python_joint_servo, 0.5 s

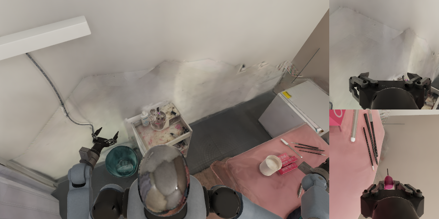R joints -132 28 77 76 -2 -16 9, 248 -946 328, 53 -79 -31, 30 -17 94, 25. L joints 96 -63 -71 -135 -41 35 24, 418 317 427, 92 -28 -27, -28 -96 3, 103. Camera -101 -11 1398, 55 1 -83, -2 -100 -2
right.servo_j([-2.300, 0.483, 1.352, 1.329, -0.039, -0.286, 0.161])
right.gripper.move(0.025)
left.servo_j([1.681, -1.098, -1.238, -2.362, -0.709, 0.618, 0.421])
left.gripper.move(0.103)

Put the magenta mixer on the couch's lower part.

right.servo_j([-2.228, 0.483, 1.222, 1.215, -0.019, -0.211, 0.233])
right.gripper.move(0.000)
